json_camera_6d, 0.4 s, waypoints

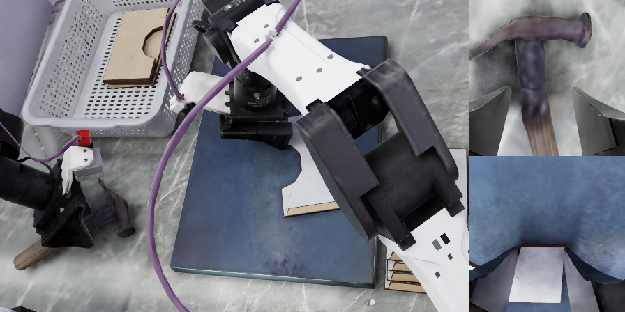R 65 -42 802, 0 49 87, -3 -87 49, 49. L -241 109 849, 72 35 60, 27 66 -70, 65. Camera 717, -30 -45 -84
{"right": {"position": [0.065, -0.042, 0.802], "rotation": [-0.999, 0.030, -0.016, -0.034, -0.871, 0.490], "gripper": 0.049}, "left": {"position": [-0.241, 0.109, 0.849], "rotation": [0.641, -0.667, -0.381, 0.267, 0.659, -0.704], "gripper": 0.065}}

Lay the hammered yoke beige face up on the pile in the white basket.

{"right": {"position": [0.065, -0.041, 0.804], "rotation": [-0.999, 0.027, -0.019, -0.033, -0.872, 0.489], "gripper": 0.007}, "left": {"position": [-0.250, 0.095, 0.837], "rotation": [0.637, -0.673, -0.377, 0.278, 0.656, -0.701], "gripper": 0.086}}
